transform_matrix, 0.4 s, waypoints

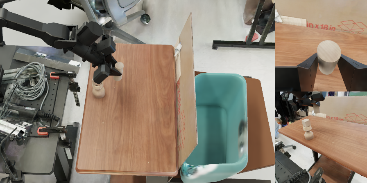R 475 41 153, 76 0 -65, 11 -99 13, 27. Camera 610 -819 1195, -5 59 -80, 100 8 0
matrix: 0.641 0.111 0.759 0.475 0.170 -0.985 0.000 0.041 0.748 0.129 -0.651 0.153; gripper: 0.027

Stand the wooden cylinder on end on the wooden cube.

matrix: 0.647 0.106 0.755 0.398 0.164 -0.986 -0.002 0.043 0.745 0.125 -0.655 0.156; gripper: 0.022
